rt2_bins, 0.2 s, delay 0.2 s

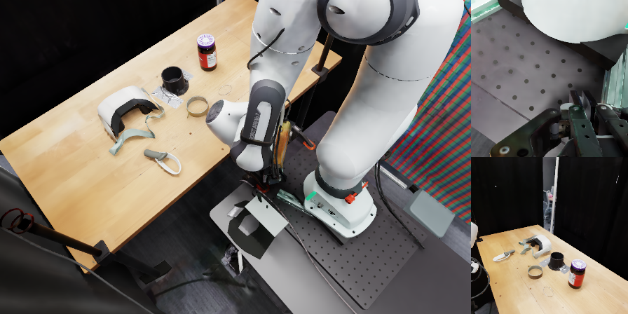R 114 78 35, -49 -33 -81, -58 82 2, 9. Camera -88 427 913, 36 -29 -89, -64 -77 -1

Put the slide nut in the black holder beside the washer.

0 152 131 140 132 122 131 255
